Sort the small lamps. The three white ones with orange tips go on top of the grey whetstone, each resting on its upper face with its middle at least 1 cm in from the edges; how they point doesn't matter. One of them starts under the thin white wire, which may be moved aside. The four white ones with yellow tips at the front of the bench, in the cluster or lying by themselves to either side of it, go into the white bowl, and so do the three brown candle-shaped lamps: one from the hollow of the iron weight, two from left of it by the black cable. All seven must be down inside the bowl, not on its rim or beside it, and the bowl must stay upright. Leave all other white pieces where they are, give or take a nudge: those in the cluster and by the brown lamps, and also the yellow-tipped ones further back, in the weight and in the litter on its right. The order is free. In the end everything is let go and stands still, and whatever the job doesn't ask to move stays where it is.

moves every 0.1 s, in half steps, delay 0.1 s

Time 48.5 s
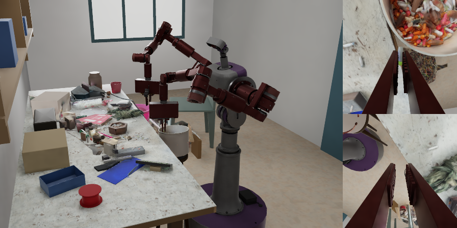C520 R463672756499600500403499525013e480574842 L492684687500600501600500504005e535589608

L509492512
hold
hold
hold
L522554521499512502500e484522513
L577650562499540502500e460560541
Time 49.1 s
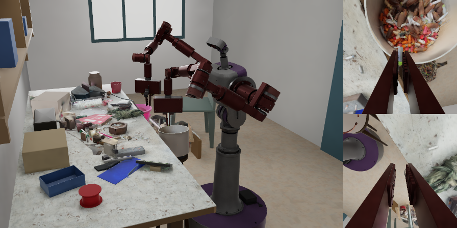C520 R463672756499600500403499525013e480574842 L496682692500600500600500499005e534587613

L604666572501548498500e456570550
L561582537501526496500e477540528
L514518507501506498500
L500500500
hold
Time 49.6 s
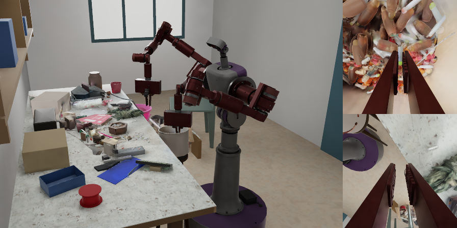C520 R463672756499600500403499525013e480574842 L510706701501600500597499476005e528596619

hold
hold
L500500500500500500524
L499500502500500500524
L500500500500500500508
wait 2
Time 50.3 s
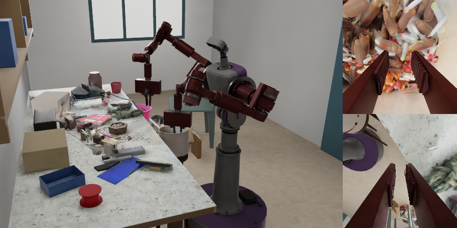C520 R463672756499600500403499525013e480574842 L510706701500600500597500476028e528596619

hold
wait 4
L475480499497492501500e502490505
L427430495497472501500e509472512
L400388495500458500500e515458512
L426402499502466501500e513464511
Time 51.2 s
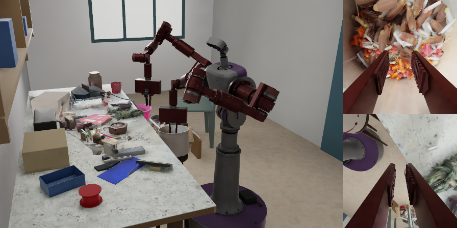C520 R463672756499600500403499525013e480574842 L500696700501600499599499489028e529594620

L471454502502486501500e507482505
L496490501
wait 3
L491500501502498501500e498504499
L469500504506490500500e496510501
L437500505510482502500e491520501
